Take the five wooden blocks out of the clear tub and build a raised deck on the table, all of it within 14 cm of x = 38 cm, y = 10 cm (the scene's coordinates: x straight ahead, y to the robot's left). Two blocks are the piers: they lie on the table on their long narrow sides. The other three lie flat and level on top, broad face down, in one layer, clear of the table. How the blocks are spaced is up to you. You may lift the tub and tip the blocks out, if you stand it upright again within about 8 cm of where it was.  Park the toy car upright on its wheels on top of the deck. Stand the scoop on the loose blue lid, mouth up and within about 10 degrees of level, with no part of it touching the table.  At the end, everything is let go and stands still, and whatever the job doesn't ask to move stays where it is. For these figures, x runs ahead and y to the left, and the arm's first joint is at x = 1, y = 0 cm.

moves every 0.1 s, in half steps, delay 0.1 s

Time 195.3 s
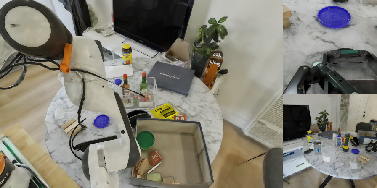C545 R459684353481554582597498524072e439542344

R498502499
hold
hold
hold
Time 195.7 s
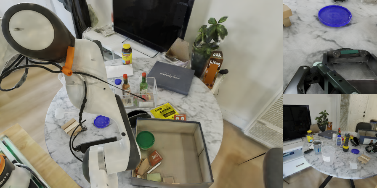C545 R458685353481553583597499523072e441543344

hold
R496498501
R496498501
R496498501
